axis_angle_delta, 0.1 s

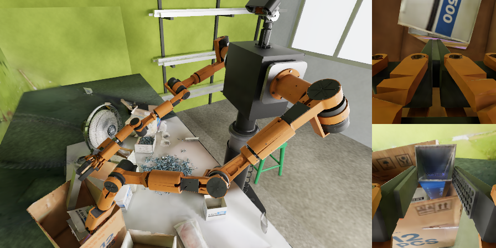R 814 104 256, 77 54 -35, 54 -84 -12, 40. L 773 281 122, 43 -13 -89, -66 -72 -22, 0. Base. Camera 506 711 868, -20 -80 -56, -97 24 0

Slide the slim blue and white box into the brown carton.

right position: 0.1 0.1 1.8; rotation: 0.95 0.11 -0.30 0.7; gripper: 2.8
left position: -0.3 0.1 1.6; rotation: -0.04 0.98 0.18 0.3; gripper: 0.1
base: 0.0 0.0 0.0
